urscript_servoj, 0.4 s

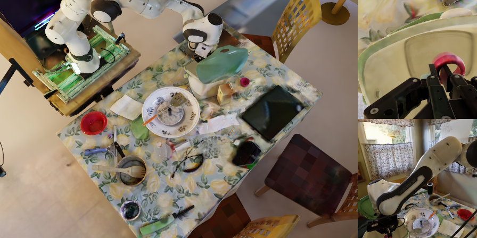R joints 22 39 16 -90 -8 124 75, 556 403 210, -9 1 -100, 57 82 -4, 13. Camera 1058 -374 1369, -29 33 -90, 75 66 0
servoj([0.3795, 0.6836, 0.2797, -1.5628, -0.1453, 2.1581, 1.3154])
rq_move(218)

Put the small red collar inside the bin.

servoj([0.3504, 0.8370, 0.2985, -1.4997, -0.1086, 2.2271, 1.2416])
rq_move(255)
